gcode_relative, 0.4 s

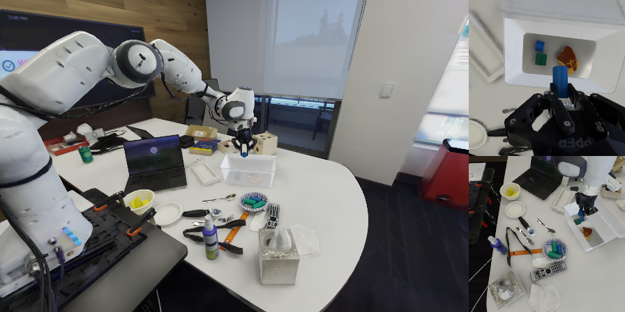R 744 -190 205, 12 7 -99, 44 -90 -1, 28. Camera -55 -627 654, 75 47 -46, 52 -85 -2

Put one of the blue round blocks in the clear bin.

G91 G1 X6.8 Y4.9 Z-50.7 A0.6 B0.1 C-1.0 S0.0
